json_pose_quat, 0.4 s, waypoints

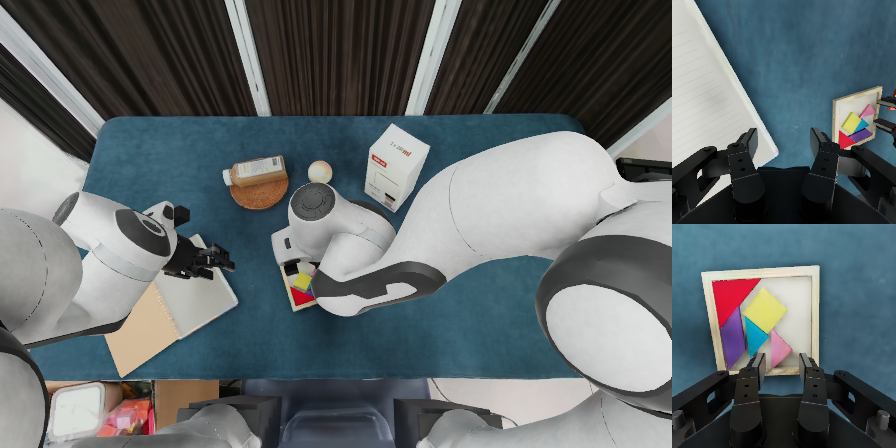R 372 47 38, 0 -1 -100, 95 30 0, 35. L 342 276 75, -1 -44 -90, 21 -88 43, 54. Camera 123 11 856, 40 0 -92, 2 -100 0
{"right": {"position": [0.372, 0.047, 0.038], "rotation": [0.001, 0.592, 0.806, -0.003], "gripper": 0.035}, "left": {"position": [0.342, 0.276, 0.075], "rotation": [0.222, 0.969, 0.100, -0.028], "gripper": 0.054}}

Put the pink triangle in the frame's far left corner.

{"right": {"position": [0.374, 0.048, 0.024], "rotation": [0.001, 0.591, 0.807, -0.002]}}
